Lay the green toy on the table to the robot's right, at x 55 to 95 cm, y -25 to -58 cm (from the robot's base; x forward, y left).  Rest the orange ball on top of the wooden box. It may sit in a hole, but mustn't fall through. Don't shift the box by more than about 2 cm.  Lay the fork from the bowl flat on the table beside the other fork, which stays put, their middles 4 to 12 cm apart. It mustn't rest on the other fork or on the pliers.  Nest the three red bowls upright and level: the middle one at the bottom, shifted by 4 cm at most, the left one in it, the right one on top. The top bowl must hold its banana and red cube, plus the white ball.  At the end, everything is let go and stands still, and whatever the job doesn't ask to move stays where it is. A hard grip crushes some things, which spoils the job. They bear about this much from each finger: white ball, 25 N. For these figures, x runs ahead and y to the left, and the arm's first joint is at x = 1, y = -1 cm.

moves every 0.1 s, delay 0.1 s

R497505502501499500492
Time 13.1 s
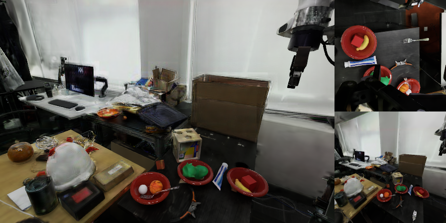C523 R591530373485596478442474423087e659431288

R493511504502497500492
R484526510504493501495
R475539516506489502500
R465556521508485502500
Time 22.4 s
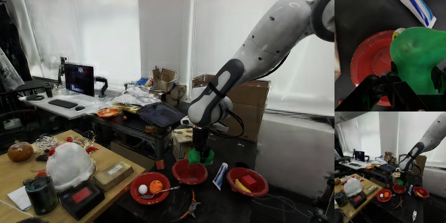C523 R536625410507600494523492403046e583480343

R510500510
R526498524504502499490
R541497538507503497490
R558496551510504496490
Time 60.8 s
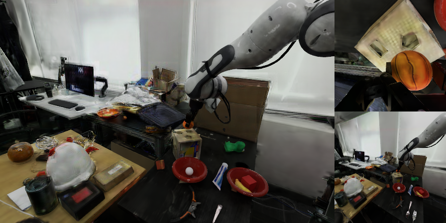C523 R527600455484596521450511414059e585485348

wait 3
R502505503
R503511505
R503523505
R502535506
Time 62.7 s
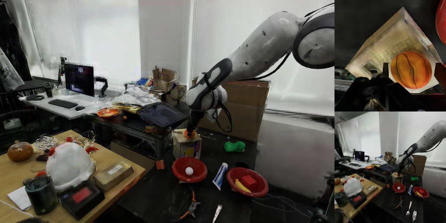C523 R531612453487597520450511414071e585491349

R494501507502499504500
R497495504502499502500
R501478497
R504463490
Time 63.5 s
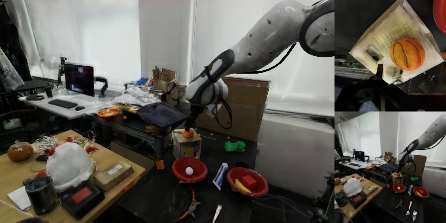C523 R527604451483596523449511414080e585484346

R503517415503509496500
R503535417506516494500
R503545429509520492473
R502549442512522492474
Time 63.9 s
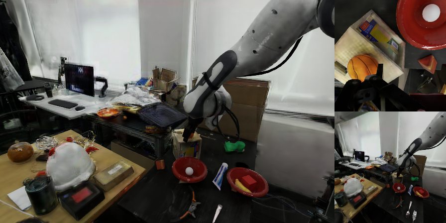C523 R523610428487596526443514419078e578479333

R502543461512520493478
R502536475512517494488e471545447
R503524490510513496500
R502513499508509498500
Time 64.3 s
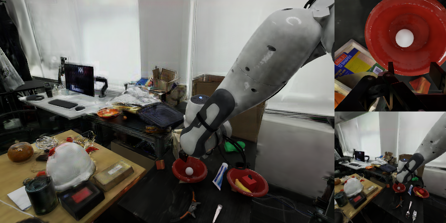C523 R522624412500594535431525432053e567489316

R501503507506506499500
R501497509504504499500
R500494509503502500500
R500494507
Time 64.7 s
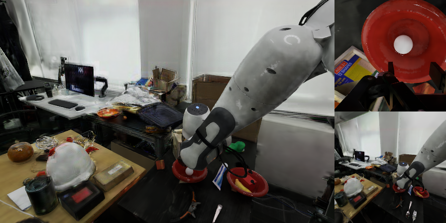C523 R522628411503592539428529437053e564495311

R500495505
R501495504
R501496503
R501498501
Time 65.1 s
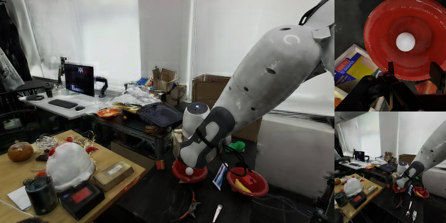C523 R522627412503592540427529438053e564495311

hold
hold
hold
hold
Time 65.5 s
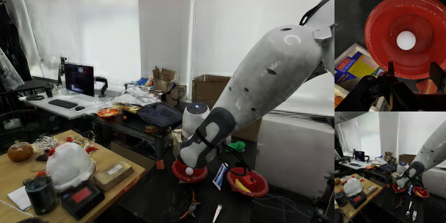C523 R522627412503592540427530438053e564495311

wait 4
R503506501495500500500
R506513502491500500500
R508529506487500500500
R507541510485499501500
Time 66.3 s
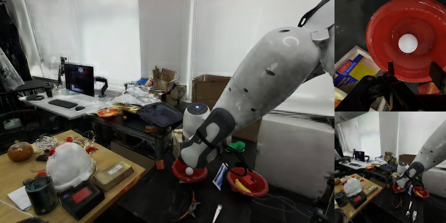C523 R524629413504592538427529438053e564496313

R502545513488498501500
R497546515492498502500
R493540511495498501500
R490535507496498501500
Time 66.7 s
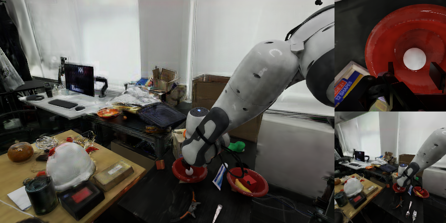C523 R528640416504595530426523436053e567501323

R489528504497498501500
R489523503497498501500
R492515501497499501500
R494510499497499502500
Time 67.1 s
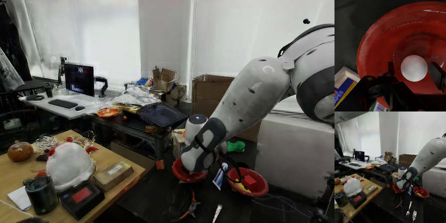C523 R527648418504595530428523435053e567508326

R495506498497500502500
R495504498497500502500
R495503499497500502500
R495503499497500502500
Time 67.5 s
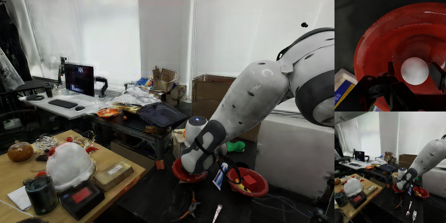C523 R528649417504596529428523435053e567509326

R495503499497500502485
R496502499497500501485
R497501500498499501489
R498500499
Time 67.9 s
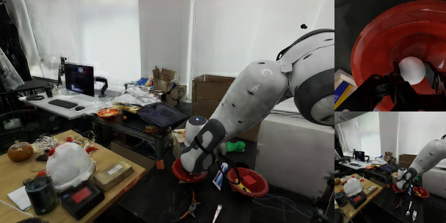C523 R527649418503596528427521435039e568509327

hold
R500500498
R500500497
R500500498
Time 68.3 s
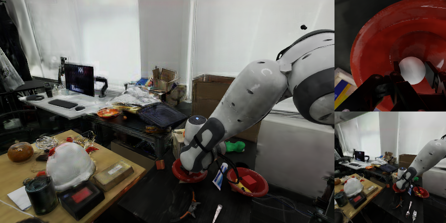C523 R526649418502596527428520434039e568510328

R501500498
R501500498
R501500498
R501500498
R501500498
R501500498
R501500498
R501500498
R501500498
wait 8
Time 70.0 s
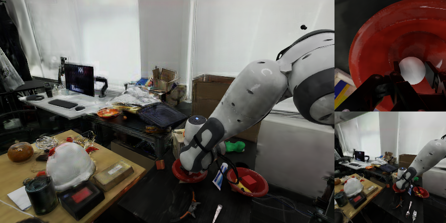C523 R526649417502596527428520434039e568509328

hold
R502494497
R503488495
R503469492
R502450492
R504435494500498500500
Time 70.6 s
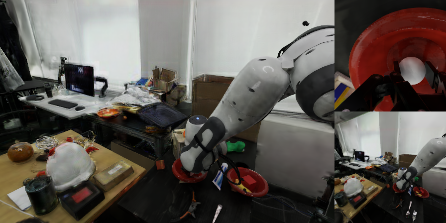C523 R527646414503596526428520434039e567504326

R508427497500495500500
R524440493497486498500
R540456489495478497500
R554473485494469496500
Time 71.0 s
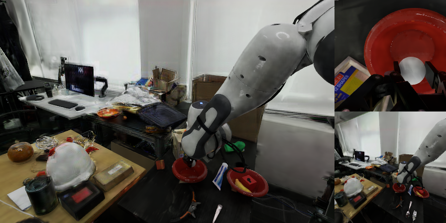C523 R529632412502597525433520428039e569491324

R559482484494464497500
R560485485494461498500
R558483487494460498500
R557482488495460498500
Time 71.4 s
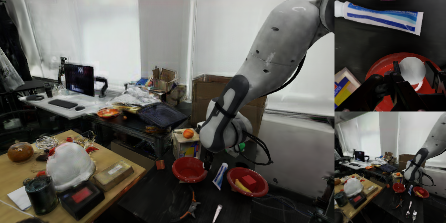C523 R549630402500599513469512406039e580476334

R556481489495460499500
R556482489495460499500e555466534
R557484490495460499500
R551485493497464499500
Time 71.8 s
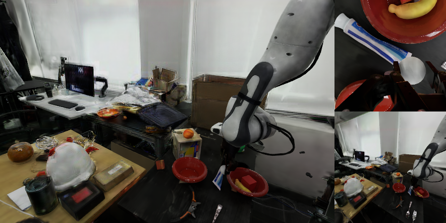C523 R564629395500600503505503400039e592468343

R545487496498468500500
R530488501500477501500
R519490504501484501500
R508491509503491502500
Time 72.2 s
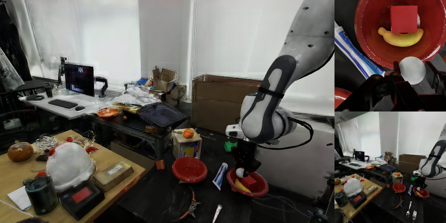C523 R579627390502600497535496407039e603462348

R501492513503495502500
R498493515504498502500
R498494517504499502500
R498494518504500502500
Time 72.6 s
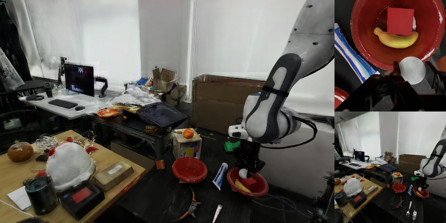C523 R580626388502600496541495409039e605461348

R499494518504500502500
R499495516504501502500
R499497512503501501500
R498499507
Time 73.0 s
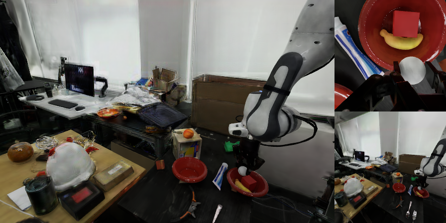C523 R580625391501600498542498409039e606461348

R498501502
R498501501
R498502501
R498502500
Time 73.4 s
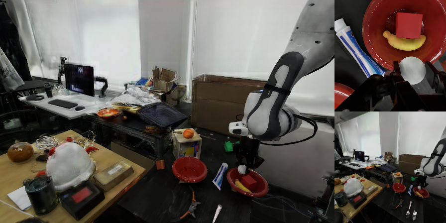C523 R580625392500600500542499409039e606460348

R498502500
R499502500
R499502500
R500502500
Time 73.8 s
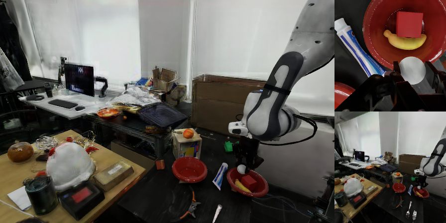C523 R580624392500600500541500409039e606460348

R501502500
R502502501
R502502501
R502502501
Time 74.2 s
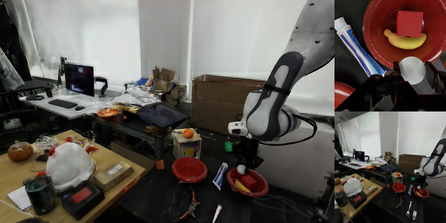C523 R580625392500600500541500409039e606461348

R501502500
hold
hold
hold
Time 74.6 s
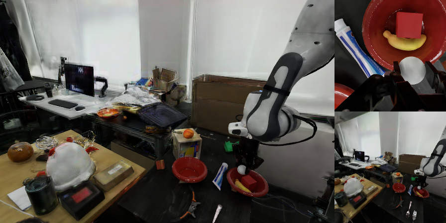C523 R580625392501600500541499409039e605461349

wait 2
R500507500
R499515500
R498529501
R497542501
R496543501
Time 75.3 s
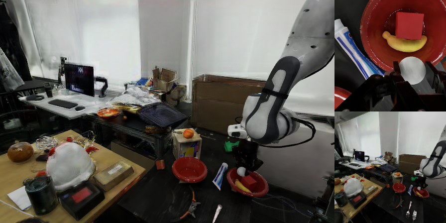C523 R580629392501600499541499409039e604464350

R495540501
R494532502
R494524502
R495514501
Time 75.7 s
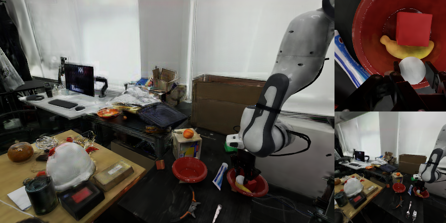C523 R580641392502600499542498409039e600474355

R496507499
R497502498
R497500498
R497499498500501502511
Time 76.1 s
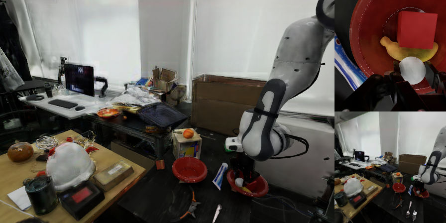C523 R580643392502600500542499409039e600476356

R498499497500501502511
R498499497500501502508
R499499497
R501492497
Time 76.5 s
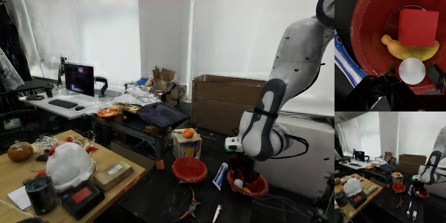C523 R579643392501600500542499409050e600476356

R502484498
R503469503497502500500
R504455508495504499500
R510454525486511497500
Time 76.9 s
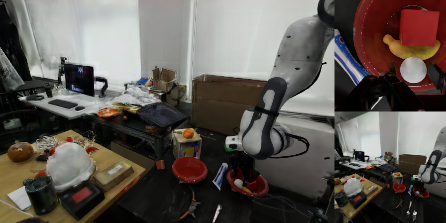C523 R579640394500600500540500408050e603474356

R516458541479517495500
R520465559473522494489
R522474572471525493489
R518483568473524494493
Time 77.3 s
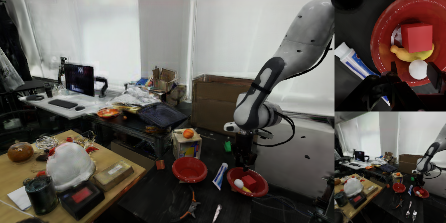C523 R585629404503598480524480405042e610470358

R511493561475521494500
R502503542481515495500
R496508529485510496500
R492509515490506497500
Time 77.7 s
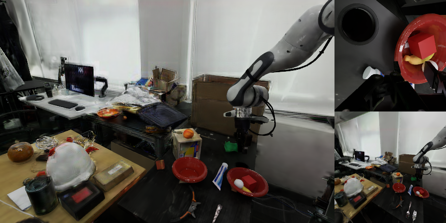C523 R592624423499590457502457410039e617480366

R491505507494503498500
R492501503496501499500
R494497501497500499500
R495494499497500499500
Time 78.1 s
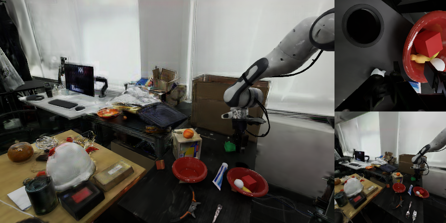C523 R591627425499589455500455411039e617486369

R495494498497500499500
R496495498
R498498499
hold
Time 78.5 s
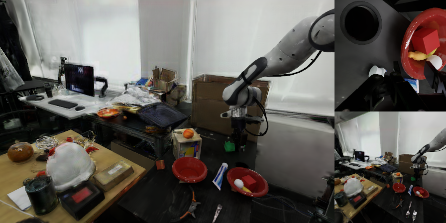C523 R590625425499588453499453412039e616487369

R501502499
R502501499
R501500500
hold
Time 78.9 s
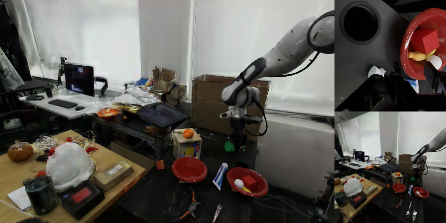C523 R590625424500588452499452412039e615488369

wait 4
R500505497
R500510495
R500523489
R500535484
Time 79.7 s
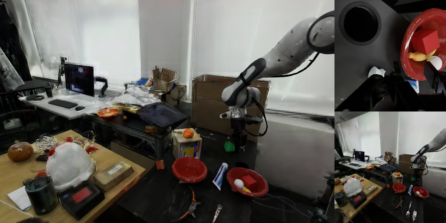C523 R590626424500588452499452412039e615489369

R499542483
R498544483
R498537486
R498529489
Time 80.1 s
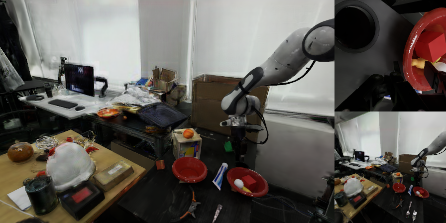C523 R590637419501587451498451413039e614493370

R498520492
R497515494503499502500
R498510495502499502500
R499507495
